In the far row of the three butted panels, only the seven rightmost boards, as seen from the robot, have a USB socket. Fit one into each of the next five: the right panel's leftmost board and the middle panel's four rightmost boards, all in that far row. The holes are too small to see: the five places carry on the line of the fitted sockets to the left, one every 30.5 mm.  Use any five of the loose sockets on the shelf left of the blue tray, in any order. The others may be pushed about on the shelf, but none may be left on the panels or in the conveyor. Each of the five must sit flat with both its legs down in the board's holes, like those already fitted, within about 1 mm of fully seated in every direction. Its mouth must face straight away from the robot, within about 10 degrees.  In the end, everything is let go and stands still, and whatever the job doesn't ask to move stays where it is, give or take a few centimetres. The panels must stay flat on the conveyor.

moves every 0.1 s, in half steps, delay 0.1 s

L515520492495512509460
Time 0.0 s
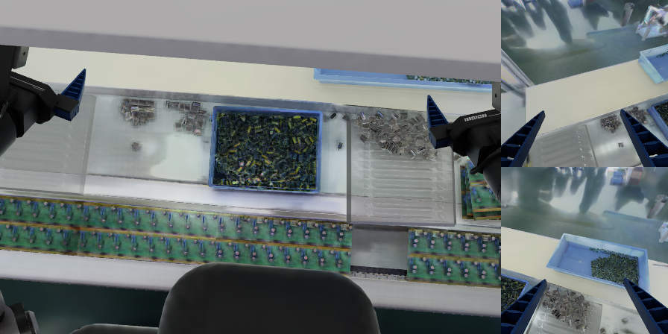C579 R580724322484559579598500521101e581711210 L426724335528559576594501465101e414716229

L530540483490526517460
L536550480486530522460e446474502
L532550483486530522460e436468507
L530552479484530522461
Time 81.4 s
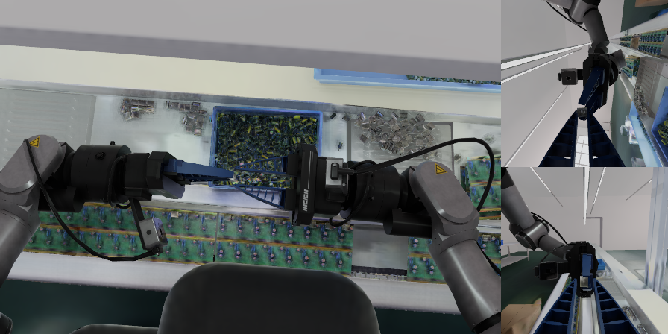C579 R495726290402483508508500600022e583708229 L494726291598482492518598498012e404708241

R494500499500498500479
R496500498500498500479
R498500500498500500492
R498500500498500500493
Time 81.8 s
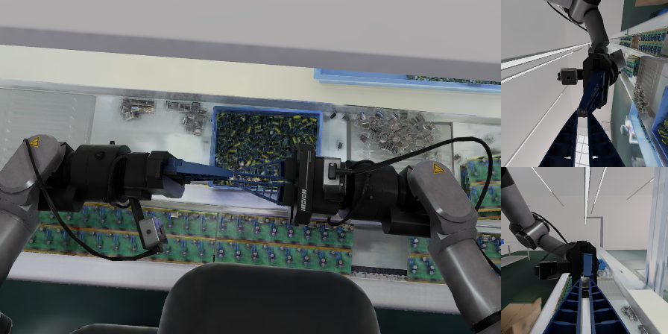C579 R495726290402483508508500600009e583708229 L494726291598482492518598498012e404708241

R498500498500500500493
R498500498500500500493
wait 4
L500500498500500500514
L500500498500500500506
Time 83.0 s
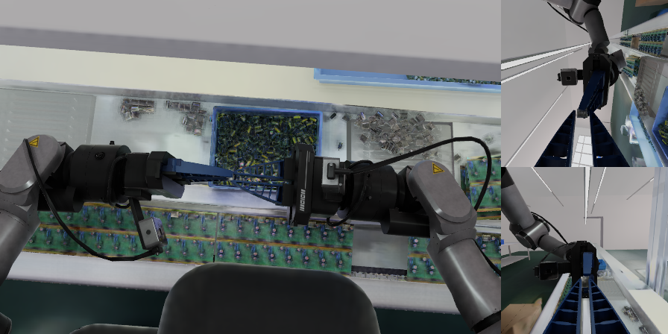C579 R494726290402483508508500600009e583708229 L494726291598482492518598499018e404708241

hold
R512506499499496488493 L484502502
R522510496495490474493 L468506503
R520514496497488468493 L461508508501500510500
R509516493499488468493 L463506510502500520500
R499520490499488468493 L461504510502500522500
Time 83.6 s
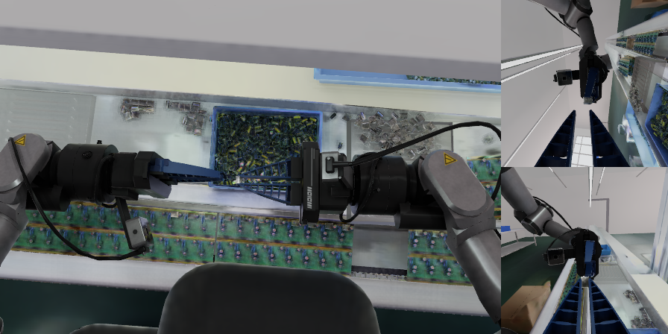C579 R497729289400501502502503600009e590703231 L488727292599487491513599499018e401706241

R493522491497488470493 L461506508502500520500
R483524492497488470493 L463508512502498522500
R479526492499488468493 L463506514502498522500e460458506
R473528489499486470493 L463506514502500522500
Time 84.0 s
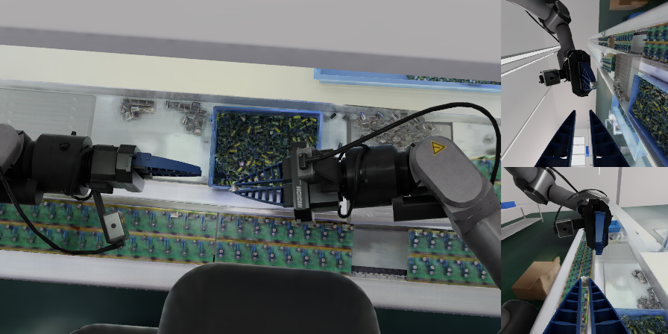C579 R495735287403523494495507600009e594696238 L481729294600503492497600500018e393699241

R467532489497486470493e487484546 L463508514502502522500
R461534490497488470493 L464506518502500522500
R455532491499488470492 L464504520502500522500
R453536491503494470493 L464504522502500520500
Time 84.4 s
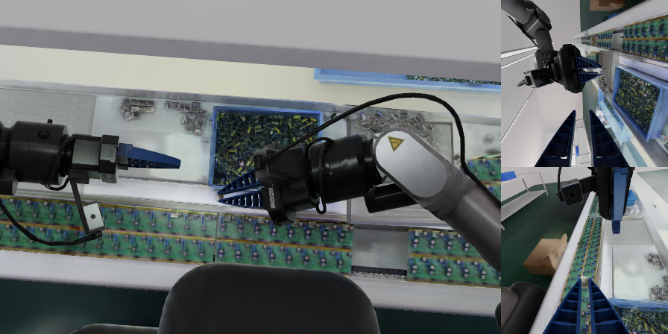C579 R488743285412545485489512599009e591692247 L473730297598519492481598501018e387691243

R451536493507502471493 L464504524502500520500
R449538489507504469493 L464506526502500522500
R449540489509502469493 L465506528502500522500
R447540493509502471493 L465504530502500522500
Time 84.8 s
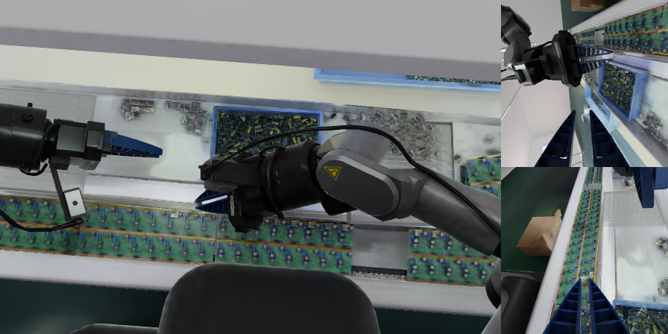C579 R479752284424565489495512599009e584689257 L465732302594534492466594503018e384684246

R449542495507502469493e430506541 L463504532502500522500
R449544497507502469493e419512535 L463504534502500522500
R449544497507504471493 L464504536502500522500
R456546501509504469493 L464504538502500522500
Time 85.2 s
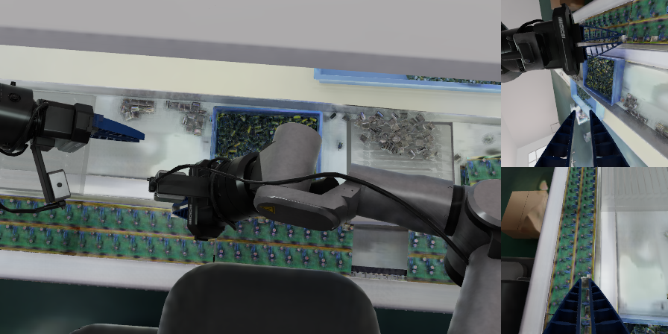C579 R469762283441580495502507600009e570689265 L458733308587549493451587504018e383678251

R460546504507504469493 L464504538502500522500
R474526503504502481493 L478500524501500512500
R483524506504502483493 L482498522501500510500
R487532511504504479492 L478504524499500514500
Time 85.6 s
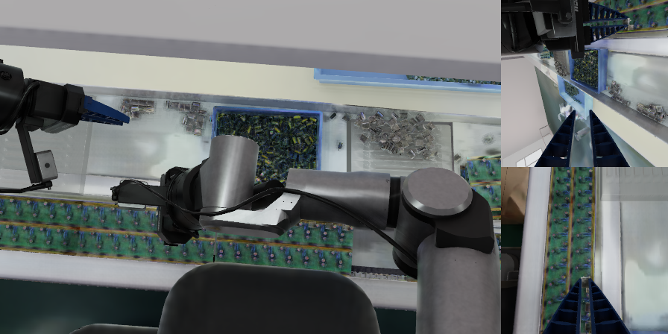C579 R462770283456590500506503600009e554690269 L452734314580559493441581505018e384674255

R481528506504504481493 L479500528501500514500
R488516505503502490493 L488498517501500506500
R496508502 L489500513501500506500
R502508504 L489502513501500506500
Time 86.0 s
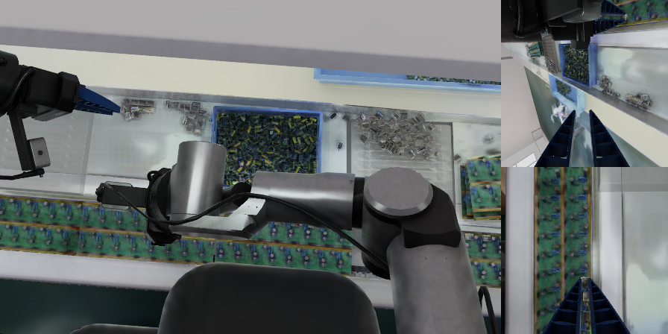C579 R460775284465594502508501600009e545691269 L448734319576565494435576506018e385672259

R500508502 L491500515501500506500
R500508500 L491500513e501482512
R500508500 L493500511500500504500e501480512
R500508500 L489502511501498506500
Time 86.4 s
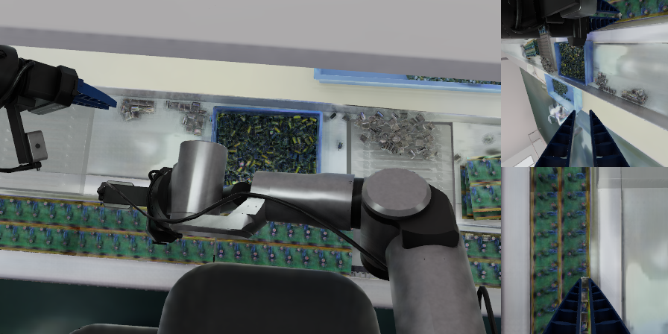C579 R460776285465594502508500600009e544691269 L446735321573568494433574506018e386671261

R500506500 L493500511501498506500
R500506500 L491500511
R500504500 L495498507
hold
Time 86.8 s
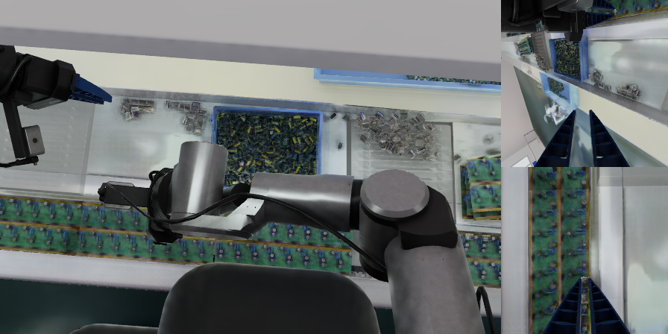C579 R460777285465594502508500600009e544691268 L445735323571570495430571506018e386669262

hold
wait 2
R498504500
R496506500
R498508500
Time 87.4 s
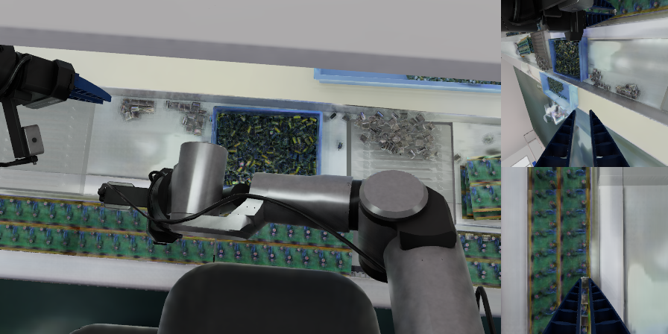C579 R460778285466594502508500600009e544692268 L444735323571570495430571506018e386669262

R500510500
R500510500
R500510500
R500508500
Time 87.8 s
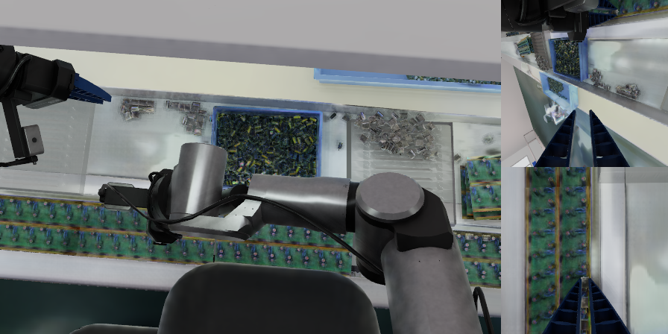C579 R459780285466594502508500600009e543692268 L444735323571570495430571506018e386669262

R502506500
R500504500
R500504500
R500504500
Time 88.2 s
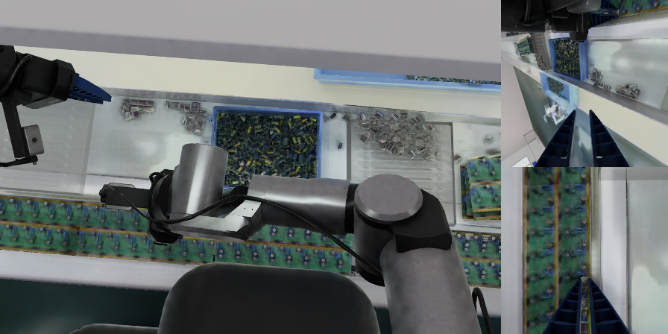C579 R460781285466594502508500600009e543693267 L444735323571570495430571506018e386669262

R500506500
R500506500e496492504
R500504500e497492506
R500500500
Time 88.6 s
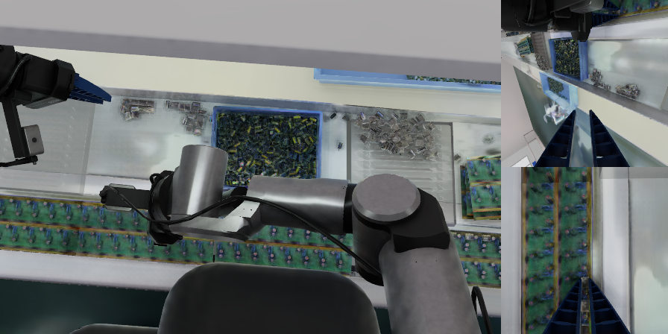C579 R459782284465594502508500600009e542692267 L444735323571570495430571506018e386669262

hold
hold
hold
R500500500500500500514
R500500500500500500508
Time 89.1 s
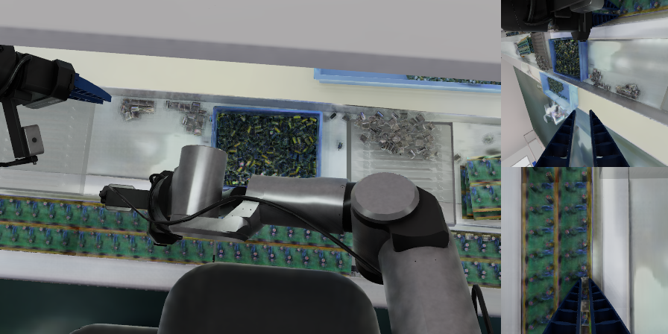C579 R459782284465594502508500600010e542692268 L444735323571570495430571506018e386669262

hold
hold
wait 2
R500486500
R500472500
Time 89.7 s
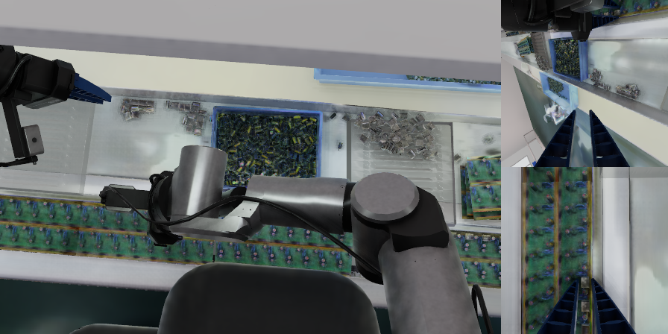C579 R459782284466594502507500600017e543692268 L444735323571570495430571506018e386669262

R514450503
R530436501
R548440499502500502524
R558450496500500502524
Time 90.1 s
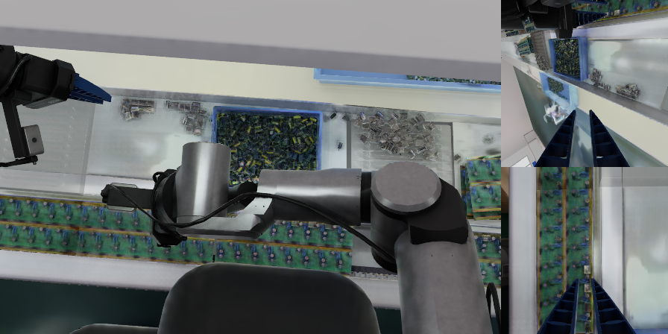C579 R463772283465594502507501600022e548688271 L444735323571570495430571506018e386669262

R550468499500500500513
R532480501
R522488500
R520490500
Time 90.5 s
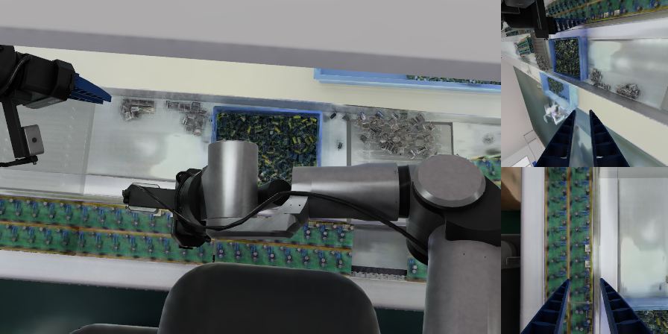C579 R472766282465594502507501600040e558685272 L444735323571570495430571506018e386669262

R516492500
R514494501
R512494501
R512494501
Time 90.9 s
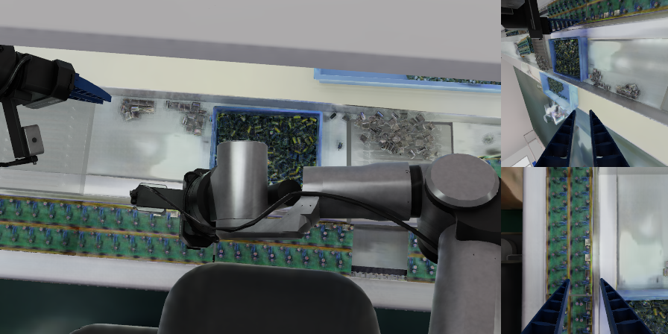C579 R474764282465594502507500600040e561684272 L444735323571570495430571506018e386669262

R512494501
R510496501
R506498501
R504498502
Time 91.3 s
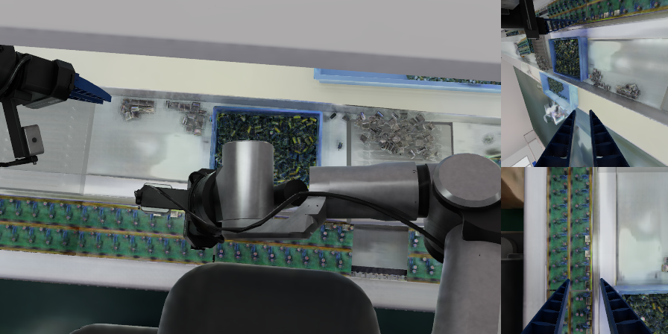C579 R476763281465594502507500600040e563683272 L444735323571570495430571506018e386669262

hold
hold
hold
hold
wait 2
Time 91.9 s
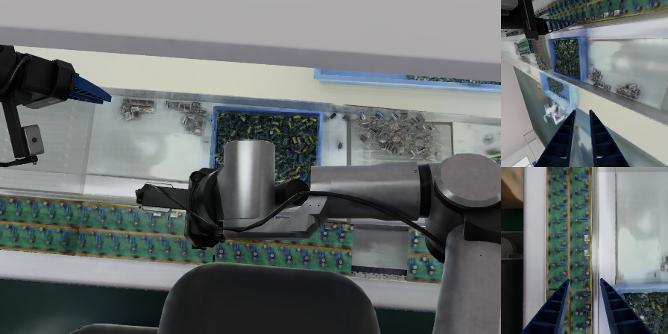C579 R477763282465594502507500600040e563683272 L444735323571570495430571506018e386669262

hold
hold
hold
hold
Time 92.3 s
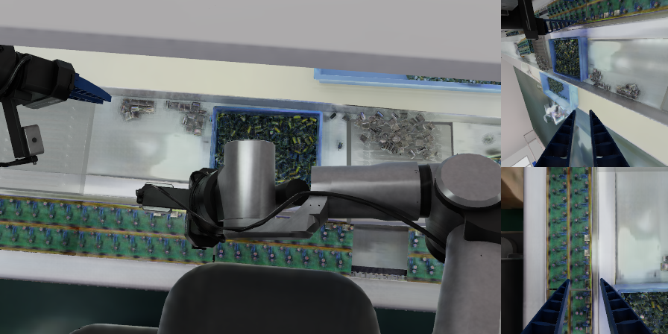C579 R477763282465594502507500600040e563683272 L444735323571570495430571506018e386669262

hold
hold
hold
hold
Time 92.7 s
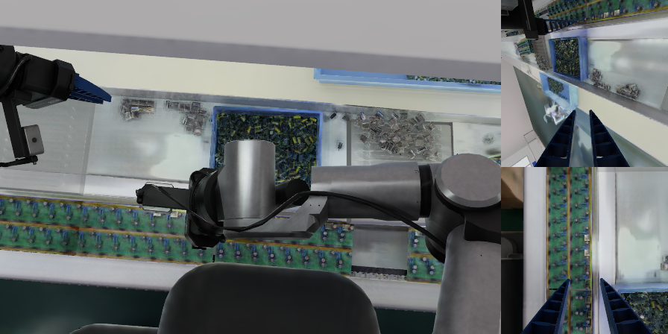C579 R477763282465594502507500600040e563683272 L444735323571570495430571506018e386669262

done
